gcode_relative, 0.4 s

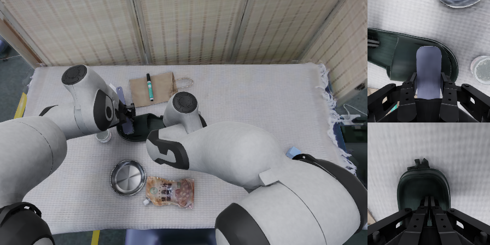R 554 25 33, 10 18 -98, -99 6 -9, 1. L 573 191 101, 1 -16 -99, -26 95 -16, 35. Camera 247 -24 910, 36 -1 -93, -2 -100 0

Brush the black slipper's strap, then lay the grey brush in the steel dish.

T1 G91 G1 X0.0 Y0.0 Z0.0 A0.0 B0.0 C0.0 S0.0
T2 G91 G1 X0.2 Y-2.5 Z0.8 A0.0 B0.0 C-0.1 S0.3
